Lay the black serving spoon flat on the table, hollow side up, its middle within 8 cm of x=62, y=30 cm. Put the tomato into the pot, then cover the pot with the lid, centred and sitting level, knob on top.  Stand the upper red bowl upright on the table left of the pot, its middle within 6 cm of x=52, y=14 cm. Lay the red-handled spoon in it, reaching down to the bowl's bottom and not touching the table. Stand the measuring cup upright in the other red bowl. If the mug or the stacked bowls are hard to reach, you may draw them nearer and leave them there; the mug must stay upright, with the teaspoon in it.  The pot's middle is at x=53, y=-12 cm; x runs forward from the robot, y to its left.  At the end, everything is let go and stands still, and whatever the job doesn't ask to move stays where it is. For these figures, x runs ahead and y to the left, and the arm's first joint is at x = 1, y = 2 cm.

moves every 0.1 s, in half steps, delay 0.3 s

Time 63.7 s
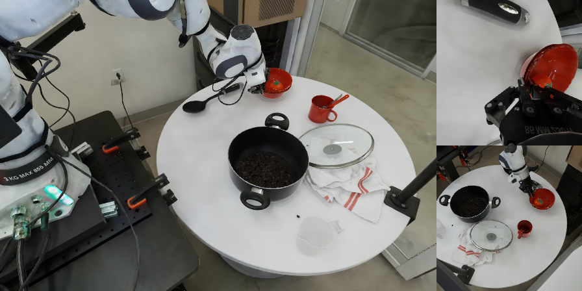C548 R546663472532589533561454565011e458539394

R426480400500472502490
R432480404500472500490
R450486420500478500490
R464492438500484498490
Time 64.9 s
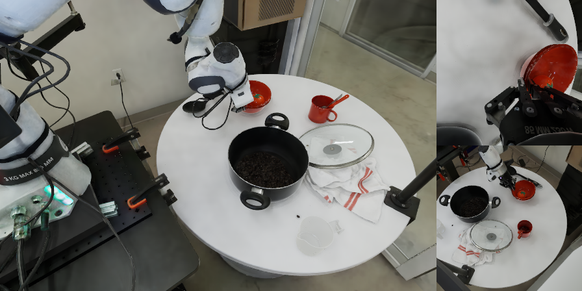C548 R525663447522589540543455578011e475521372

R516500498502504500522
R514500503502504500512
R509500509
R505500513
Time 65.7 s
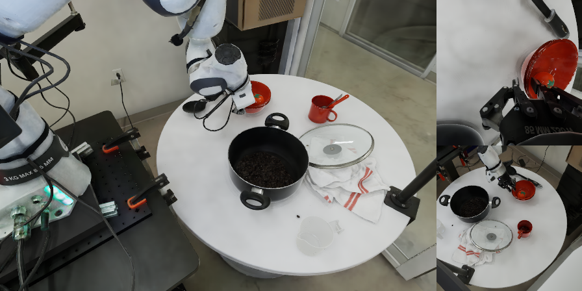C548 R526663446522589540544455578034e476521371

hold
hold
hold
hold
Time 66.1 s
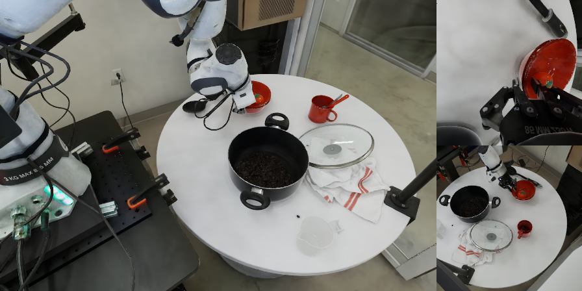C548 R527663447522589540544454577034e476522371

R502500496
R502500496
R502500496
R502500496
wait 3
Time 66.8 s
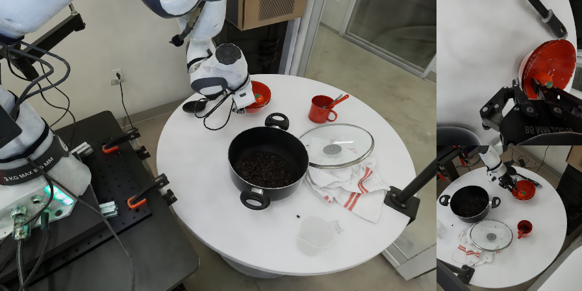C548 R527663447522589540544454577034e476522371

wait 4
R495480489
R490460481
R500432486489502507510
R507408489478506514510
R525412509467510523525
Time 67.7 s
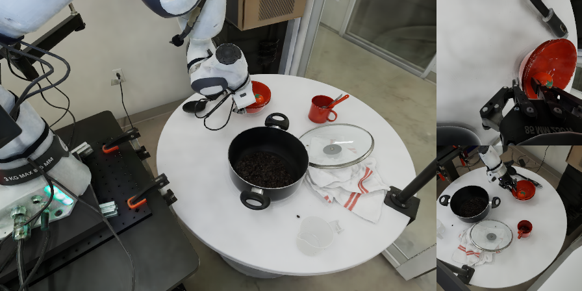C548 R527663447522589540544454577034e475521372

R529412531468510519518
R544426559463514522515
R533462546470512517506
R547488533466510516510
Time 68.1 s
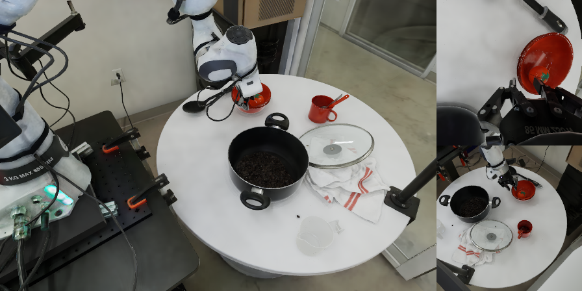C548 R530654446515594530549467581050e467511379

R558506524462510518511
R559520516466508514512
R557524516473506511500
R541534508483502504500
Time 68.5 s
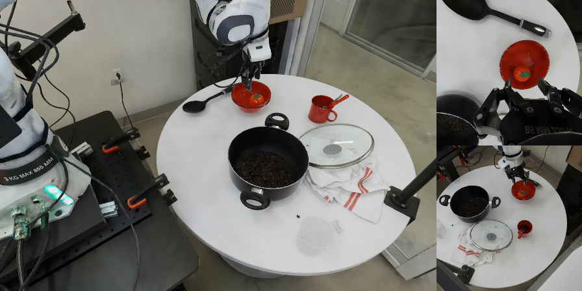C548 R533641455505599514557485581068e453508391

R528540501490500501500
R519540494494498499500
R513536489
R511530487
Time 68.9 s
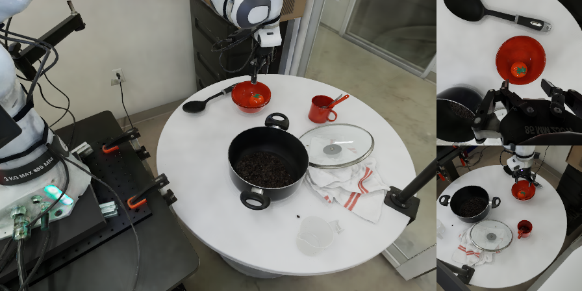C548 R539639459500600502561498579076e455517393

R512526485
R509522487
R507516493
R502508498
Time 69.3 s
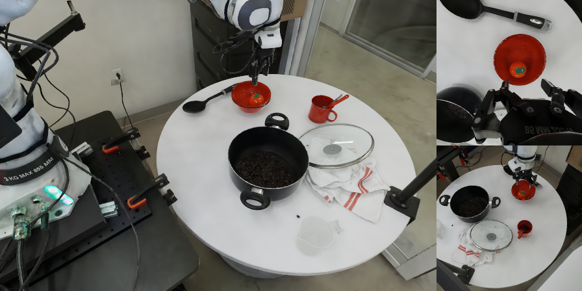C548 R540641459500600501560499580076e455520394

R498502504
R493498507
R493496505
R496496502
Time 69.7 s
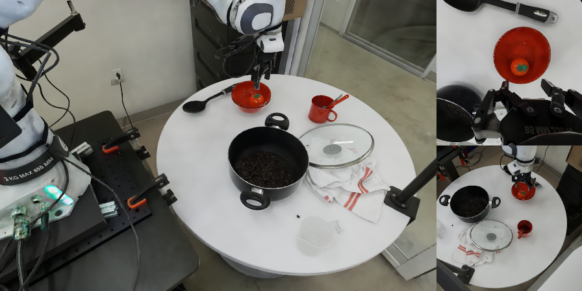C548 R541644457501600499560500580076e457523394

R496496498
R498498498
R498496498
R498496498
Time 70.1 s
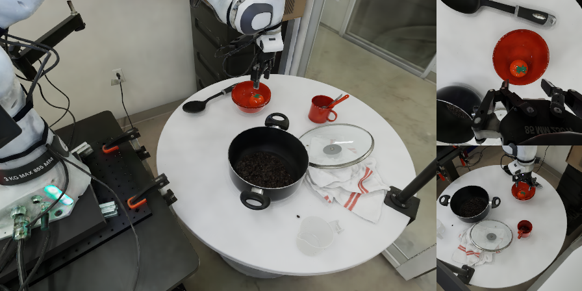C548 R541644458500600500560500580076e457523394

R498496498
R496496498
R496496498
R496496498
R496498498
R496500498
R496500496
R496500496
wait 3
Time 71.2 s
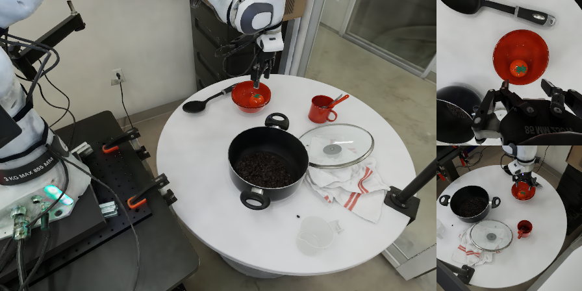C548 R541643458500600500560500580076e457523393

hold
hold
hold
R496526504
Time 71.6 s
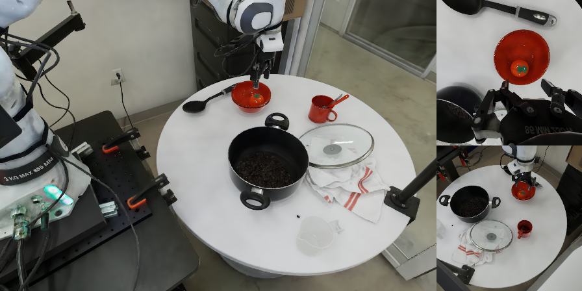C548 R541643457499600500560501580076e457522393

R492548503
R489572505
R495592506
R503600506
R511600509
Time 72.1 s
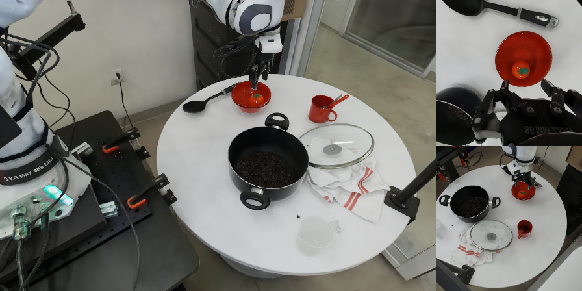C548 R539645457498600499560501580076e457523394

R519582514
R522566516
R524544519504502496500
R522528518504502496500
